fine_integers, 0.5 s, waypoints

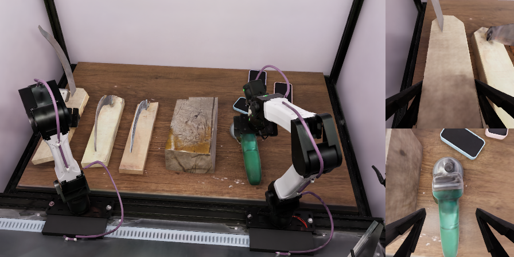R 277 -223 110, 46 4 -89, 9 -100 0, 87. L 338 441 72, 71 -5 -71, -3 -100 4, 81. Camera -668 -92 1045, 71 5 -70, 8 -100 0
27688,-22302,11036,-30298,-1338,-7389,8726,33781,44081,7159,28584,-261,11816,8116

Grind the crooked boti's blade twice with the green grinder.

27513,-22287,10187,-30306,-1340,-7404,8770,34869,44516,11448,28434,-707,12910,4058
